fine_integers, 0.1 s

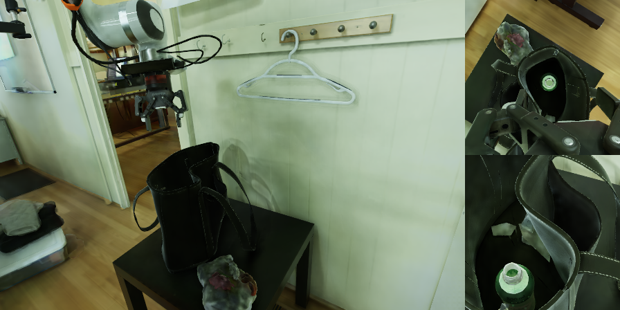R 543 167 0, -23 -21 -95, -54 84 -5, 88. Camera 80 -410 191, 75 55 -38, 56 -82 -8
54338,16664,-43,7984,-27346,2005,8815

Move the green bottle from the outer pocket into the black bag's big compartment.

52811,16342,240,8005,-27080,1732,8813
